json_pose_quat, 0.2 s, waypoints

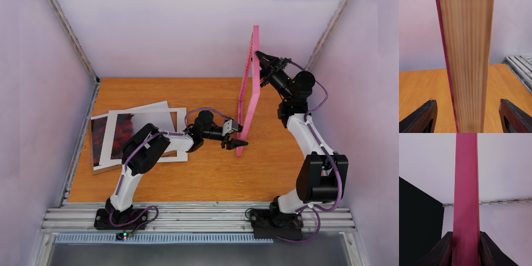R 452 -195 430, 73 64 24, 2 32 -95, 20. L 287 -183 170, -11 -99 -7, -99 11 -2, 56. Camera -163 4 967, 51 -1 -86, 0 -100 1
{"right": {"position": [0.452, -0.195, 0.430], "rotation": [0.750, -0.530, 0.315, -0.239], "gripper": 0.020}, "left": {"position": [0.287, -0.183, 0.170], "rotation": [0.502, 0.483, -0.551, 0.459], "gripper": 0.056}}

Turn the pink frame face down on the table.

{"right": {"position": [0.451, -0.195, 0.428], "rotation": [0.744, -0.538, 0.323, -0.229], "gripper": 0.000}, "left": {"position": [0.287, -0.182, 0.169], "rotation": [0.500, 0.492, -0.547, 0.457]}}
